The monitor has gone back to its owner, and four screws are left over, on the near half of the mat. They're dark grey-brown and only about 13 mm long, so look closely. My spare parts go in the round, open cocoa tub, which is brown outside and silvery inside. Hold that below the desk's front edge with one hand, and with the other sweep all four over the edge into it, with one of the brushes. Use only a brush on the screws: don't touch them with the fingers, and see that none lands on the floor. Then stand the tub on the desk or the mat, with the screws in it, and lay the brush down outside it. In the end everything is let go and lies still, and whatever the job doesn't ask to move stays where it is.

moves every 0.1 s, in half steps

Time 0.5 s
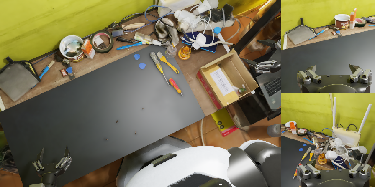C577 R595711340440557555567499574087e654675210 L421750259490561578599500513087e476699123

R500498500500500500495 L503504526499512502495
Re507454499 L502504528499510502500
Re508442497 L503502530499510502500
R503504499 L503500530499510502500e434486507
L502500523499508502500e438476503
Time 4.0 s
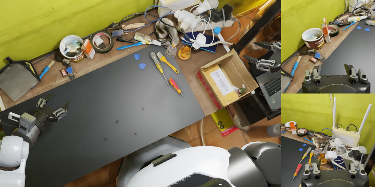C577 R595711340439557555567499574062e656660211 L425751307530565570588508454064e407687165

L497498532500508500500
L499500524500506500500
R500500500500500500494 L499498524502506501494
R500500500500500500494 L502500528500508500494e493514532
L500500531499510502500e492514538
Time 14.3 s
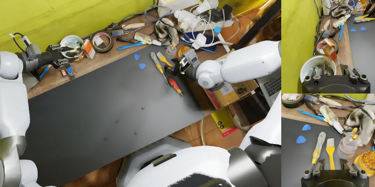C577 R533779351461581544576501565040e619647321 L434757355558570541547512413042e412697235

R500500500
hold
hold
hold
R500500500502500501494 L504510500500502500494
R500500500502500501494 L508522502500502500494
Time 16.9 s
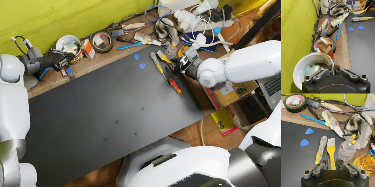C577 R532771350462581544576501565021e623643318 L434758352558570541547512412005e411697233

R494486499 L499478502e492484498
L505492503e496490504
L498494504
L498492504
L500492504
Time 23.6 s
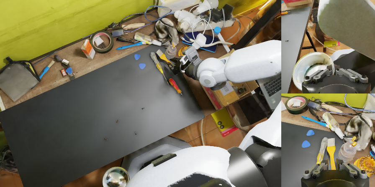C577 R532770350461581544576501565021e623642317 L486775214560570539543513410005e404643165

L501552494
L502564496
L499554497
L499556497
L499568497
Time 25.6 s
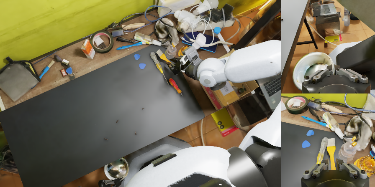C577 R532770350461581544576501565021e623642317 L484799225560570538542512410005e403669164

L501498512
L504500506
L504500502
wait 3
R492498503502498501500e496500503
R470492505504488504500e487498507
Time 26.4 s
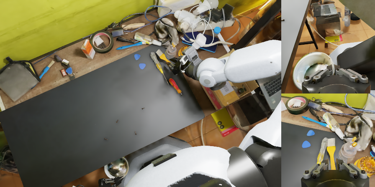C577 R530770350460581544574501567021e622642318 L484799226560570538542512410005e403670164

R437484509507474508500e475496514
R410476511511464510500e460494522
R386472504515452510500e448494528
R371470485517442511500e437494531
R366474464515434510500e428494531
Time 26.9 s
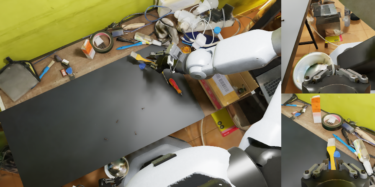C577 R503763347436571529539497592021e610641324 L484799227560570538542512410005e403670164

R368478443514424507500e420496531
R379488424514418503500e414498529
R398500409514416498500e407502525
R419512399514416494500e404504522
R445522399514416489500e403506516
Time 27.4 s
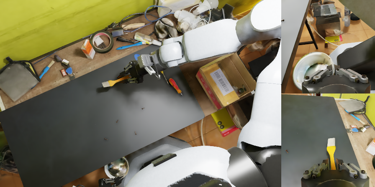C577 R477763322432572483463486592021e587640330 L484799227560570538542512410005e403670164

R470530409515418483500e403508510
R490536426517422479500e408512505
R501536445517428479500e412514501
R509536464518438478500e417514496
R512532481518446478500e425514494
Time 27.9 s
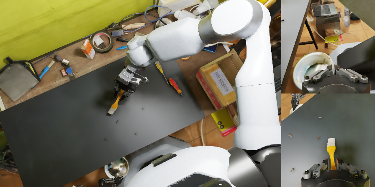C577 R478772305470587461411489545021e565643331 L484799227560570538542512410005e403670164

R511524492516454481500e436512493
R508518502514464485500e450510493
R506514505511476487500e463508493
R501508503505486494500e479506496
R500504500501494498500e492504498
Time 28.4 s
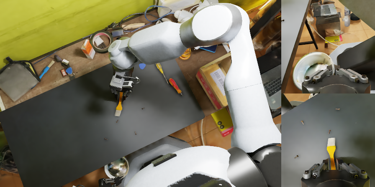C577 R480776306488593464402496522021e554645329 L484799227560570538542512410005e403670164

hold
hold
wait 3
R503500495503498499500
R501498489504496497500
R499496479
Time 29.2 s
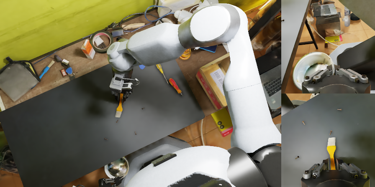C577 R481776304490593465402497520021e553644329 L484799227560570538542512410005e403670164

R497494474503496499500e511514505
R494494472e516520508
R492494467
R496496469
R496496469
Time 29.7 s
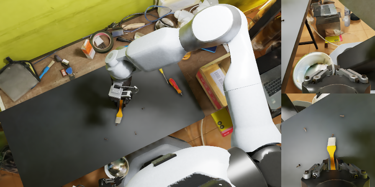C577 R481776297492594466402498518021e555647330 L484799227560570538542512410005e403670164

R494496468e511522505
R494496472e514528507
R495496470
R495496470
R495498470
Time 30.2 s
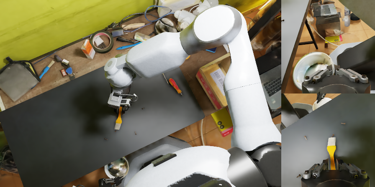C577 R480776291492594466402498518021e556650330 L484799227560570538542512410005e403670164

R495498466e505522503
R495498466e507526504
R495496466
R495496470
R493496470
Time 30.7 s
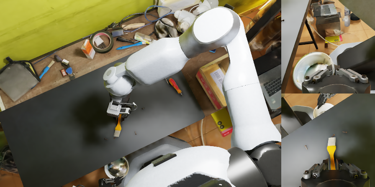C577 R479776283492594466402498518021e556654331 L484799227560570538542512410005e403670164

R495496466e502524501
R496498467e505528503
R496498467
R495496470
R493496470
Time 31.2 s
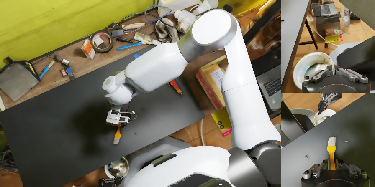C577 R479776276492594466402498518021e555658331 L484799227560570538542512410005e403670164

R494496468e496520500
R496496469e498524499
R496496467
R496498469
R494498468
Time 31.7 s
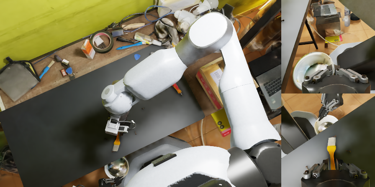C577 R478776268492594466402498518021e553661330 L484799227560570538542512410005e403670164

R496496469
R496496469
R495496479
R496496482
R494498481
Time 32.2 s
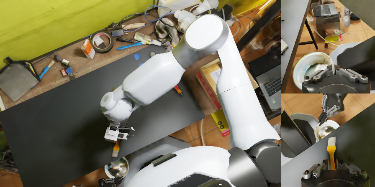C577 R478776262492594466402498518021e551662330 L484799227560570538542512410005e403670164

R496496476
R496496478
R496496480
R496498482
R496498485
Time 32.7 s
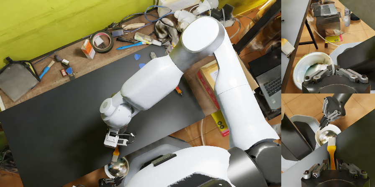C577 R478776258492594466402498518021e549663329 L484799227560570538542512410005e403670164

R496484482
R495472479
R495468488
R497470496
R497482501e496480500
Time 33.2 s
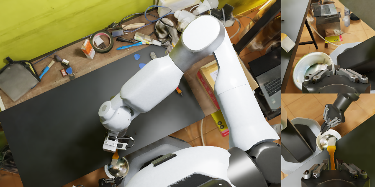C577 R478771254492594466402498518021e548662329 L484799227560570538542512410005e403670164

R496492503e494486499
R498498504
hold
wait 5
R488498501499496502500e495504497
R462494510497488505500e491518496
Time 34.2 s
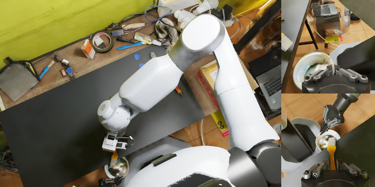C577 R476770255491593465401497515021e547661328 L484799227560570538542512410005e403670164

R432490529496478509500e487536494
R420492554496472509500e487552491
R424500585501470507500e486560488
R443510610508472502500e487560487
R467518620513476497500e489556486
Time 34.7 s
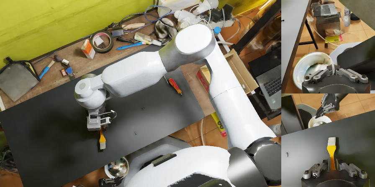C577 R461770274498594466401493486021e544673326 L484799227560570538542512410005e403670164

R486520609512482495500e491546487
R496514572507490495500e494530490
R497506528e496514496
R498502504
hold
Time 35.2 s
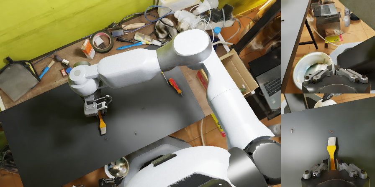C577 R460772287503595470402496479021e543678325 L484799227560570538542512410005e403670164

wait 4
R501506498
R502512496
R503514490e487472500
R505516485e481460502
R512510486
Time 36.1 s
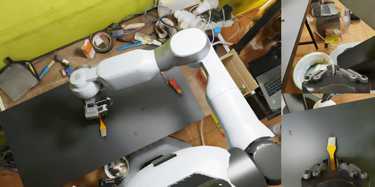C577 R461775284503595470402496479021e541674325 L484799227560570538542512410005e403670164

R513504478
R511500474e488468501
R510500476e487462500
R513502479
R513502473
